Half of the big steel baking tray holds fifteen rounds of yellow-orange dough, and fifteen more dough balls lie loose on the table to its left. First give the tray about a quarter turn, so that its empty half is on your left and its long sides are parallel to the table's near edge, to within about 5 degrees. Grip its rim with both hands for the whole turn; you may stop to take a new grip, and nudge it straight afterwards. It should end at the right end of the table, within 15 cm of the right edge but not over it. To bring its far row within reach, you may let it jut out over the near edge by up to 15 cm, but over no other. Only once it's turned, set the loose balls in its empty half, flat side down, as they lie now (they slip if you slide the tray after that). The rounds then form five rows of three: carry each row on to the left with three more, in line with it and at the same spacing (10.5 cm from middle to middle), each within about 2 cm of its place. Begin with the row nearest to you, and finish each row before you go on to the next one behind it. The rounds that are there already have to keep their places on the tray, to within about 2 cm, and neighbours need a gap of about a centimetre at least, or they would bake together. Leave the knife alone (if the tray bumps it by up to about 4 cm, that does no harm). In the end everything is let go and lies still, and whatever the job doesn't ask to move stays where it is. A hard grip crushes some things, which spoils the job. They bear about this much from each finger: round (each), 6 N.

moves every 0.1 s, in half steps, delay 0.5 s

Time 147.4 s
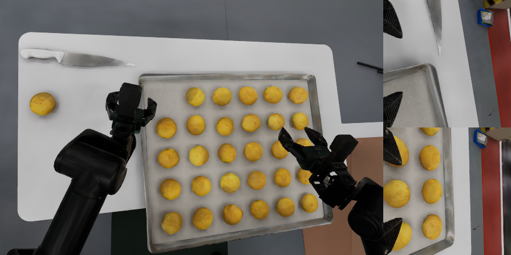C575 R633687281497567574600500505083e668632159 L501703303510573568599499486084e469634184

L359506479496480498500
L357504481498480500500
L363504483498482500500
L399502486498486500500
L428496493500490502500
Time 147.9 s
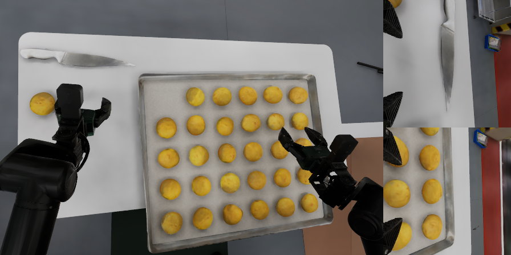C575 R633687281497567574600500505083e668632159 L463704298499575566600500503084e458630177

L470498499
L486498499
hold
hold
hold
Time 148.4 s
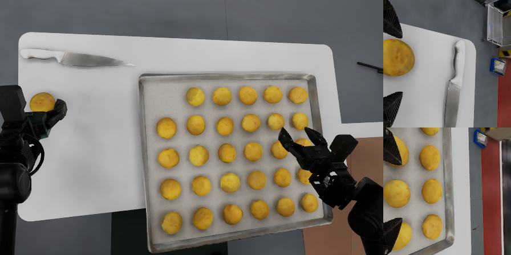C575 R633687281497567574600500505083e668632159 L436705294490577563599500515084e454627176

hold
L500512502
L502526504
L504546502
L502554502
L500546498
L500534496
L500518500498500500485
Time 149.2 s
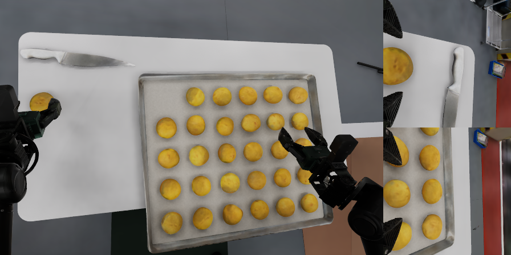C575 R633687281497567574600500505083e668632159 L433706295489576564599500516084e454626177

L502512500498500498485
L500502502500500500488
L500502500500500500495
hold
hold
